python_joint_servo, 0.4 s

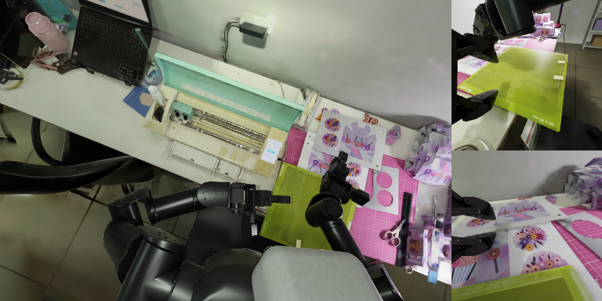R joints -19 -25 49 -89 -130 -55 -21, 559 -237 30, 77 -17 -62, -60 13 -79, 27. L joints -3 40 -46 -118 -66 -17 -39, 280 -53 85, 24 -70 -67, -21 64 -74, 60. Camera 167 146 1051, 22 8 -97, 36 -93 0
right.servo_j([-0.327, -0.434, 0.853, -1.560, -2.274, -0.954, -0.359])
right.gripper.move(0.027)
left.servo_j([-0.060, 0.706, -0.806, -2.062, -1.146, -0.291, -0.675])
left.gripper.move(0.060)

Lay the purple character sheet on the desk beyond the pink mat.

right.servo_j([-0.305, -0.529, 0.883, -1.765, -2.212, -1.061, -0.523])
right.gripper.move(0.048)
